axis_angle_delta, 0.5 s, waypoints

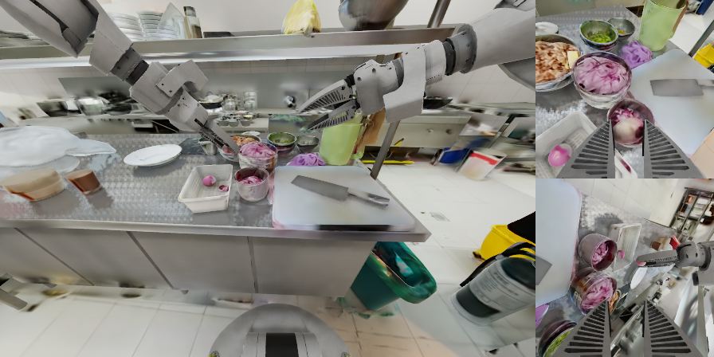R 475 -78 1120, 37 81 -45, -29 56 78, 50. L 489 148 1036, 42 -48 -77, -63 -77 14, 45. Base. Camera 46 25 1209, 84 2 -54, 1 -100 -2

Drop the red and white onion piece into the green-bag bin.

right position: 0.0 0.0 0.0
left position: 7.6 -7.8 7.3; rotation: -0.18 -0.77 -0.61 25.5; gripper: 4.1
base: 0.0 0.0 0.0
